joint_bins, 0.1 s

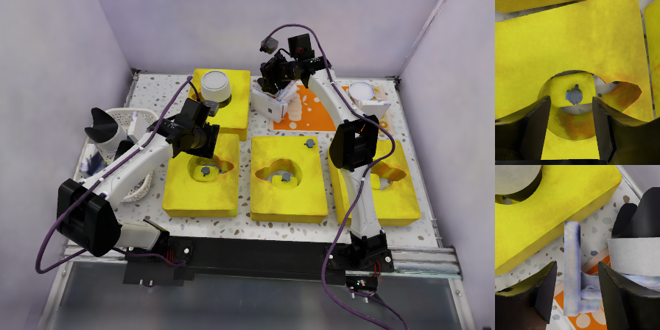R joints 22 140 138 -39 -25 -21, 556 -18 159, 47 65 -60, 81 -58 0, 47. L joints -27 76 61 -42 -9 -11, 288 181 140, 54 -11 -83, -22 -98 -2, 47. Camera -165 18 893, 47 3 -88, 4 -100 -1

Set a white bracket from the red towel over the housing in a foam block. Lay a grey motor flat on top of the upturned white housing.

128 128 128 128 128 128 141 127 127 127 127 128 128 142
